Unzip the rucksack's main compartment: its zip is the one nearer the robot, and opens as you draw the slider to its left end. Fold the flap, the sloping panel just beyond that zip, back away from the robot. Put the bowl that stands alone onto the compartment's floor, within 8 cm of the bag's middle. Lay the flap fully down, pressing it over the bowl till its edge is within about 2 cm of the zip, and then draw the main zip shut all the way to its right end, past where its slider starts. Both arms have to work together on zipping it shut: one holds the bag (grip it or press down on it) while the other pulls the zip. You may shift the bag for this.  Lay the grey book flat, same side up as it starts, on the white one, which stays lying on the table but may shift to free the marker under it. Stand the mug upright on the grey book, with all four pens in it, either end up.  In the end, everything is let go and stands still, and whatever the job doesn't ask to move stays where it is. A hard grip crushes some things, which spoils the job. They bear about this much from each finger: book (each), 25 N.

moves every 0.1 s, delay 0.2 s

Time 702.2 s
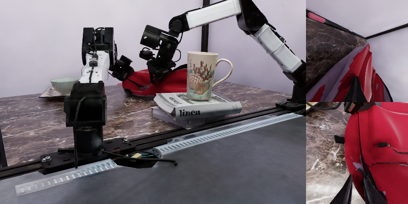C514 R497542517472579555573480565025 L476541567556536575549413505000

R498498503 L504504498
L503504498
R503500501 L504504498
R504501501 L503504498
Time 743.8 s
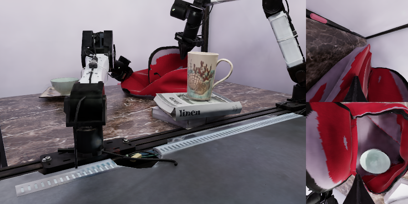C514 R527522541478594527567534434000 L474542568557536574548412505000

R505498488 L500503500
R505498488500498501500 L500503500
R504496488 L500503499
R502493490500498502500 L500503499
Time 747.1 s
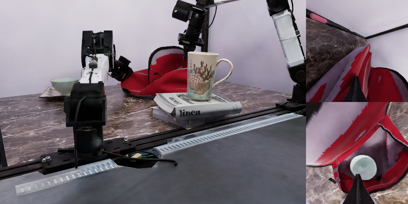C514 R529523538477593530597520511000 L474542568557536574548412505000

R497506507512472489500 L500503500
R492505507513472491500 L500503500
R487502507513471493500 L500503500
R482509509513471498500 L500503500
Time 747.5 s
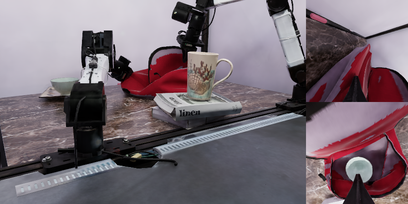C514 R528524538476591533590508542000 L474542568557536574548412505000

R479516510512471501500 L500503500
R485527511508477502500 L500503500
R488525512505482504500 L500503500
R494522514503490505500 L500503500
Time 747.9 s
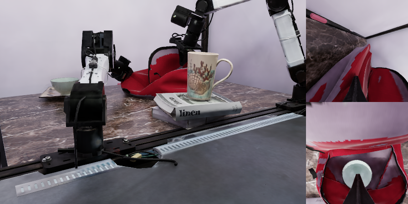C514 R526533538472590533576501565000 L474542568557536574548412505000

R499521515501496504500 L500503500
R501518514500501503500 L500503500
R500514512500503503500 L500503500
R500516510500503502500 L500503500
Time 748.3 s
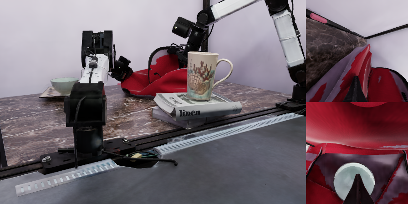C514 R527540539470590531572500569000 L474542568557536574548412505000

R503521508499502500500 L500503500
R505519510498502499500 L500503500
R506518511498502498500 L500503500
R504514514498502498500 L500503500
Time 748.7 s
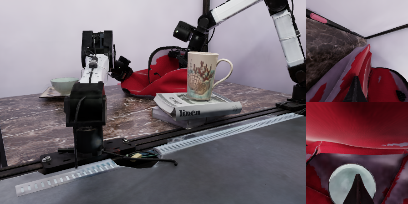C514 R528544539470590531572500569000 L474542568557536574548412505000

R503513514498502498500 L500503500
R502512515498502498500 L500503500
R501509516 L500503500
R499506517 L500503500
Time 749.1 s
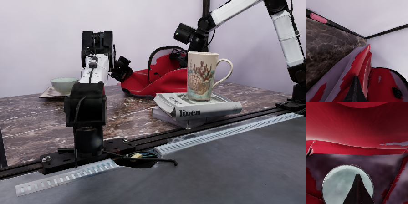C514 R529546541472591531573499569000 L474542568557536574548412505000

R497503518 L500503500
R496501518 L500503500
R496500519500503501500 L500503500
R498501517500503501500 L500503500
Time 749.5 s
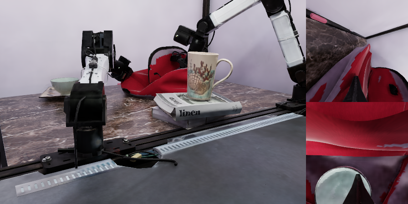C514 R529547543472591530572499569000 L474542568557536574548412505000

R499502515 L500503500
R499502513 L500503500
R498502512 L500503500
R498502512 L500503500
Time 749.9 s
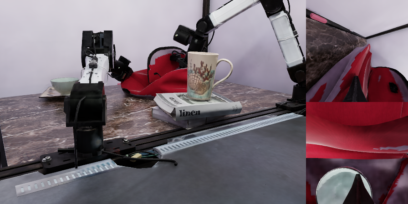C514 R529547544472591530573499569000 L474542568557536574548412505000

R498502512 L500503500
R499502511 L500503500
R500501507 L500503500
R499500503 L500503500
L500503500
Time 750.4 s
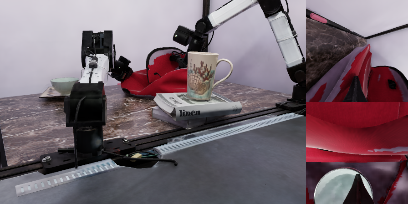C514 R529547548473591531574500567000 L474542568557536574548412505000

L500503500
L500503500
L500503500
R505498494499500498500 L500501498498499500500
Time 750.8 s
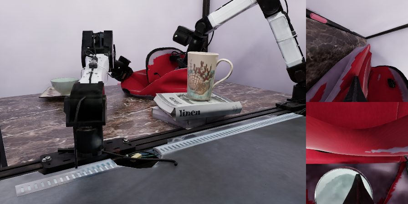C514 R528547548473591531574500567000 L474542568557536574548412505000

R510496488498500496500 L500499497496499500500
R507486490499499497500 L497491502498496500500
R505476494501498499500 L494482507501493500500
R499468506505496506500 L491478510502488500500
R496464516509495511500 L488475514505484500500
R501467525511496513500 L489477512504482500500
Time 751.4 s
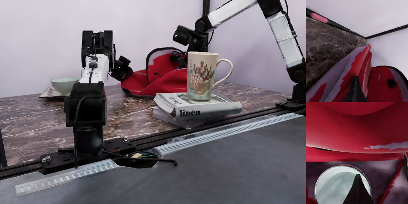C514 R529546547474592530574499568000 L474542568557537574548412507000

R506473531512498514500 L490478512503482501500
R509488528510500512500 L491480511502482501500
R507498522509501511500 L492481510502484501500
R502506513507500510500 L493482510503486501500
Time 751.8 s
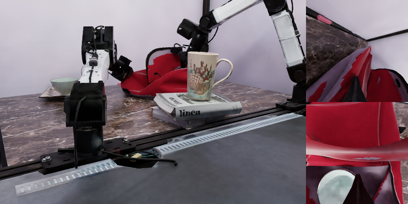C514 R531540556465586538573500568000 L474542568551538577546412512000

R498508508506500509500 L493482509503488501500
R497509505505500507500 L493482509504490501500
R498512503503500505500 L494482508504491502500
R500511501502499503500 L494482508504492502500
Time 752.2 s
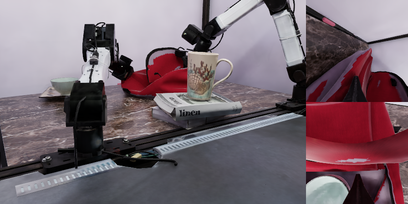C514 R532545559462582542574500567000 L474541569547539580545412516000

R503516499500499500500 L494482508504492502500
R505520498499499498500 L494482508504493502500
R506520497498499497500 L494482508504493502500
R507522497497499497500 L494482508504493502500
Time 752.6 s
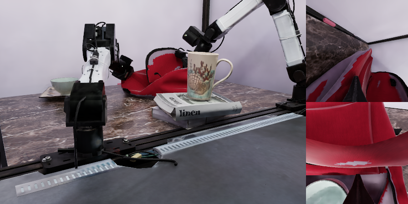C514 R531548560460581544574501567000 L474541569546539580545412516000

R506520497498499497500 L494482508504493502500
R506519497498499497500 L494482508504493502500
R505516497 L494482508504493502500
R504514497498499498500 L494482508504493502500
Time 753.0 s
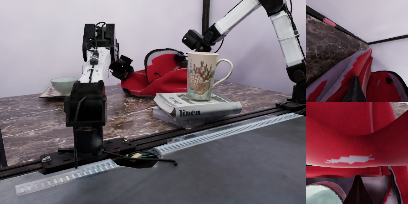C514 R532551561461582543574500567000 L474541569546539580545412516000

R503515498497499497500 L494482508504493502500
R501514499497499498500 L494482508504493502500
R498511500498499498500 L494482508504493502500
R498508499 L494482508504493502500
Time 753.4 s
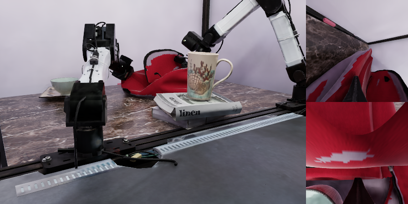C514 R532553562463582543575500566000 L474541569546539580545412516000

R499506497 L494482508504493502500
R500506495 L494482508504493502500
R501505495 L494482508504493502500
R501505495 L494482508504493502500
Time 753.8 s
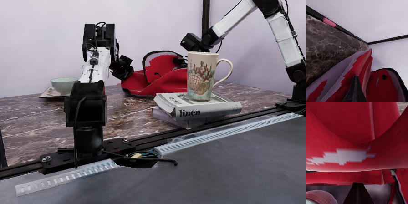C514 R531553563463582543575499566000 L474541569546539580545412516000

R501505495 L494482508504493502500
R501505495 L494482508504493502500
R502505496 L494482508504493502500
R502505497 L494482508504493502500
R502505497 L494482508504493502500
R502505497 L494482508504493502500
R503504497 L493482508504493502500
R503503498 L494482508504493502500
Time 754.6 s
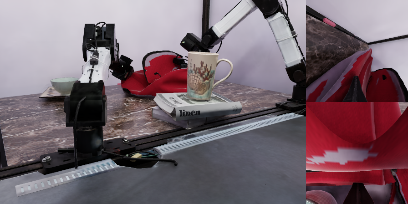C514 R531554563463583542574499567000 L474541569546539580545412516000

R503502499 L494482508504493502500
R503502499 L494482508504493502500
R502502499 L494482508504493502500
R502502498 L494482508504493502500
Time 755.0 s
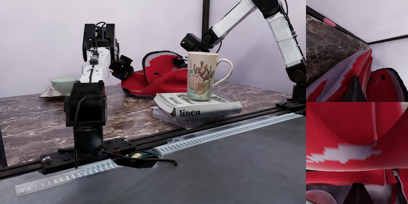C514 R531554562463583542574500567000 L474541569546539580545412516000

R502502499 L494482508504493502500
R502501500 L494482508504493502500
R502501500 L494482508504493502500
R500500500 L500500500500500500500
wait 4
R499497501
R499495501
R499492501
R499490502
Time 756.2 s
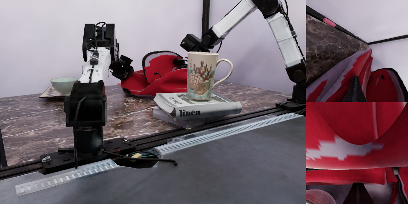C514 R532555562464584541574499567000 L474541569546539580545412516000

R496485503
R495482504502500503500
R493479505503500504500
R492475506503501505500
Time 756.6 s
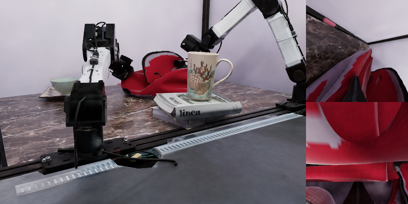C514 R534556560467586539574498567000 L474541569546539580545412516000

R491473507503501505500
R491471507503501505500
R490470508504501505500
R490471508504501506500
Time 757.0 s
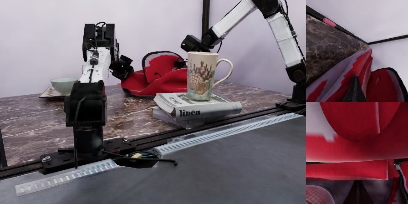C514 R534556560468587538574498567000 L474541569546539580545412516000

R489471508505501507500
R489472509505501507500
R489471509505501507500
R489471509505501507500
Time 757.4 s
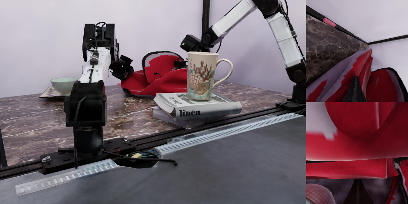C514 R534556560468587538574498567000 L474541569546539580545412516000

R489472509505501507500
R491476507504501506500
R494485505503501504500
R498495503
R500502501
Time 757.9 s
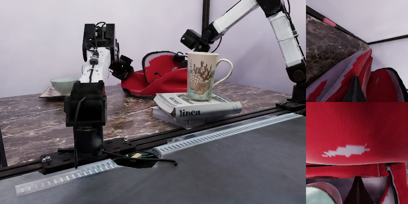C514 R532548562463584541574500567000 L474541569546539580545412516000

R500504501
R500503501
R500503501
R500503501
R500504500
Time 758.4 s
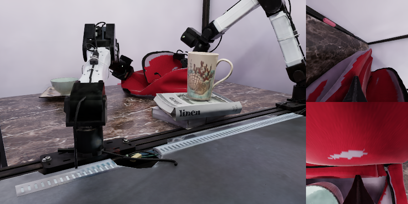C514 R531548562463583542574500567000 L474541569546539580545412516000

R501504499
R501504499
R501505499
R501505499
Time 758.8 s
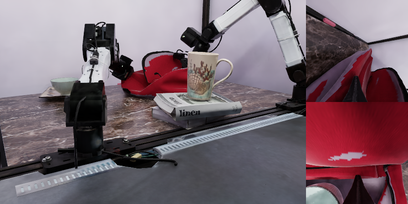C514 R531548563463583542575500566000 L474541569546539580545412516000

R499508501500499499500
R498511503500498500500
R499516503500498499500
R501521503499498497500
R502522501498498496500
R502522502497498495500
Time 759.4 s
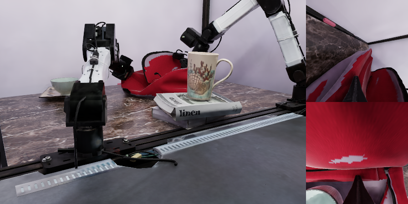C514 R530549563462582543575500566000 L474541569546539580545412516000

R501517503498498496500
R500518505497498496500
R498518506497498496500
R498518506497498496500
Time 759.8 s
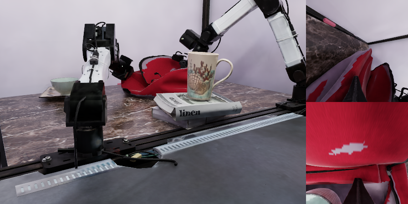C514 R530550564463582543575500566000 L474541569546539580545412516000

R498519505497498496500
R498519504497497496500 L503499500
R499518502496497495500 L503499500
R500516501496497495500 L504499500
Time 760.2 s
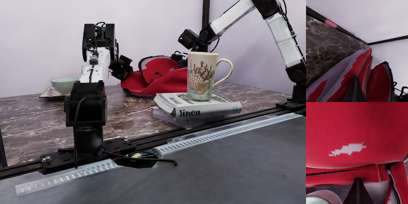C514 R529550566463582543575499566000 L473542569545539580545412517000

R501513500496497496500 L504499500
R501511499497497497500 L504499499
R500509500497497497500 L505499499
R499506501498497498500 L505499499
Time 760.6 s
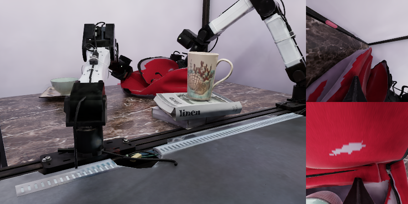C514 R528550567464583543575499566000 L473542569545539580545412517000

R499504501498497498500 L505499499
R498501502498497499500 L504499500
R498501502498497499500 L504499499
R498502501498497499500 L504499499
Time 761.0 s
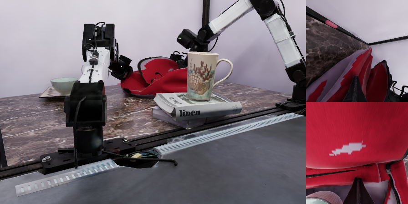C514 R528550567465583543575499566000 L473542569545539580545412517000

R499503501498497499500 L505499499
R500505500498497498500 L504499500
R500505500498497498500 L504499499
R500505500498497498500 L504499499
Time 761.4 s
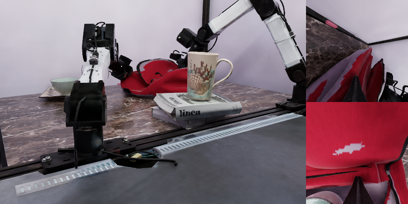C514 R528549567464583543575499566000 L473542569545539580545412517000

R501504499498498498500 L505499500
R502504499 L504499499
R502504498 L504499499
R502504498 L504499499
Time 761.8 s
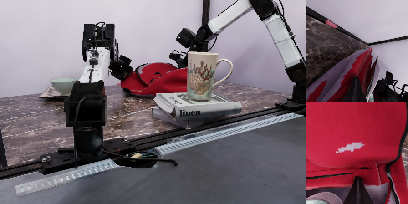C514 R527549567463583541574499567000 L473542569545539580545412517000

R503504498 L505499500
R503504498 L504499500
R503504498 L504499500
R503504498 L505499499
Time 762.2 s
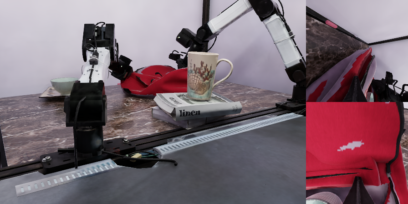C514 R527549567464584541574499567000 L473542569545539580545412517000

R502504498 L505499499
R503504498 L505499499
R502504498 L504499500
R502504498 L504499499
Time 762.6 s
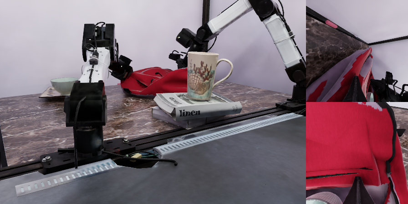C514 R527549567464584541574499567000 L473542569545539580545412517000

R502503498 L504499499
R502503498 L505499500
R507501494 L504499500
R511498490498500497500 L505499499
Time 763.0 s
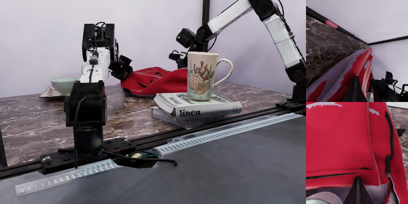C514 R527549567464584541574499567000 L473542569545539580545412517000

R517497486497500496500 L504499499
R522495481496500494500 L504499500
R524485479495500493500 L504499500
R519469483497500495500 L505499500
R507446493 L504499499
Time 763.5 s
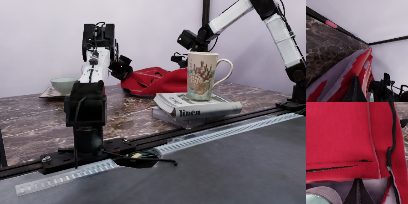C514 R534554563472589535574496568000 L473542569545539580545412517000

R498432499504500505500 L505499499
R487424508507500509500 L505499499
R482424513509500511500 L504499500
R479427517510500512500 L504499499
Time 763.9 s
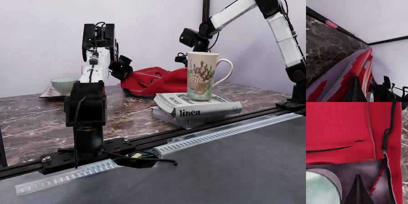C514 R537545561476592532573495568000 L473542569545539580545412517000

R477429520510500513500 L505499499
R476429523511500514500 L505499499
R475431523511500514500 L504499500
R483450517509500510500 L505499500
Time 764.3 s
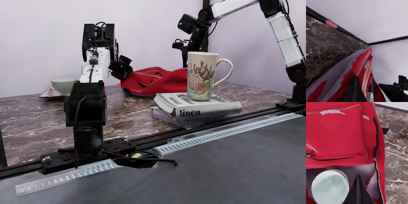C514 R530528566467586538574498567000 L473542569545539580545412517000

R490468512506500507500 L504499499
R495483507504500504500 L504499499
R495486506504500503500 L504499500
R494484506504500504500 L505499499
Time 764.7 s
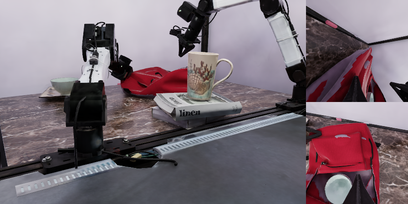C514 R528522568464584541574499567000 L473542569545539580545412517000

R493482507505500505500 L505499499
R493482506505500505500 L504499499
R494484506504500504500 L504499500
R495487505504500504500 L505499500
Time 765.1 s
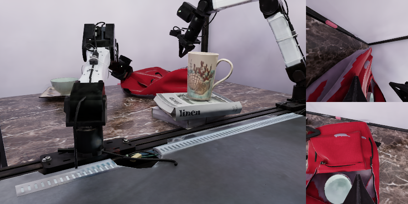C514 R528521568464584541574499567000 L473542569545539580545412517000

R496489505503500503500 L504499499
R498494503502500502500 L504499500
R500495501 L504499499
R501496501 L505499499
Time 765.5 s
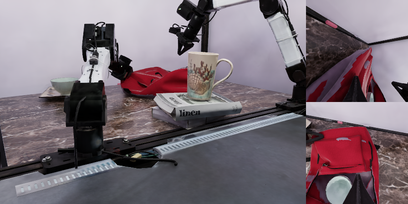C514 R526519569462582543573499568000 L473542569545539580545412517000

R501496501 L505499500
R501497500 L505499500
R501497500 L504499500
R501497500 L504499499
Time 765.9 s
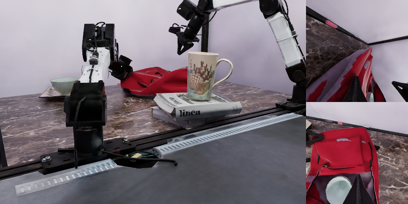C514 R526519569462582543574499568000 L473542569545539580545412517000

R501497499 L504499499
R501497499 L505499499
R501497499 L505499499
R501498499 L505499499
R501498499 L504499500
L504499499
L504499500
R500502500 L505499499
R500503500 L504499499
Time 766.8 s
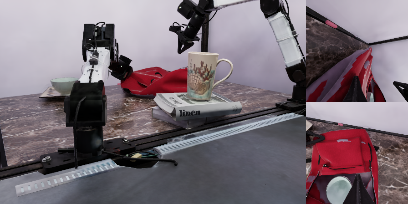C514 R526517569461581544574499568000 L473542569545539580545412517000

R500503500 L504499500
R487499505496496506540 L505499500
R474495511492492513540 L504499499
R475497523488490519540 L505499499
R480507532485488522512 L505499499
R487521535481489522507 L504499499
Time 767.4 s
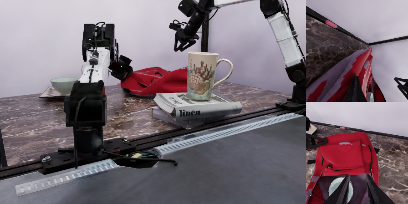C514 R523512573452577541572508569043 L473542569545539580545412517000

R487523536480489523500 L504499499
R484522533480490525517 L504499500
R483521529480492527516 L504499499
R485527522479495525510 L505499499
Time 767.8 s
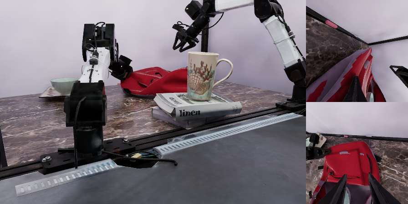C514 R525516588436572528566531569056 L473542569545539580545412517000

R487529517480498522500 L504499500
R489530511481499519500 L504499499
R489525502485498513500 L505499499
R491528499486497510500 L505499499
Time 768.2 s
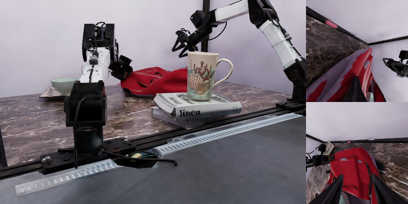C514 R525521598422560519557554562065 L473542569545539580545412517000

R492530499488497507500 L504499500
R494533499488498505500 L504499500
R497536500488498504500 L505499500
R498535498488498503500 L505499499
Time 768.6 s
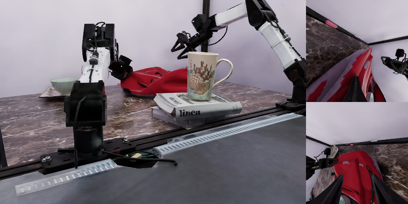C514 R524522600418555517553560559065 L473542569545539580545412517000

R498534498488498503500 L505499499
R498534497489498502500 L504499499
R498533497489498502500 L504499500
R497532496490498502500 L504499500
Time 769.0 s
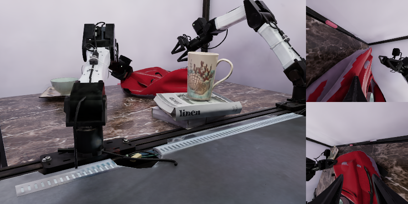C514 R524525601417554516552564557065 L473542569545539580545412517000

R497529495490497502500 L504499500
R497526493491497501500 L504499500
R497526492491497501500 L504499499
R497524492492497501500 L504499500
